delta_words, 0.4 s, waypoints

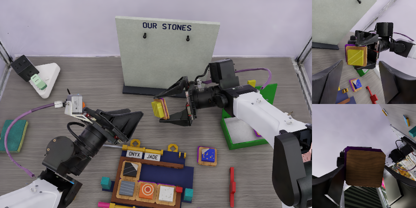R 20 663 415, -95 31 3, 22 75 -63, 62. L -61 616 369, 57 -16 81, 52 -69 -51, 61. Camera 861, 0 84 54, 100 -1 0

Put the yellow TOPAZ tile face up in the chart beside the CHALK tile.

R left 14 up 16 near 7 tipnear 4 ccw 1 tipleft 6 close 40 L right 14 down 5 away 7 tipaway 0 open 1
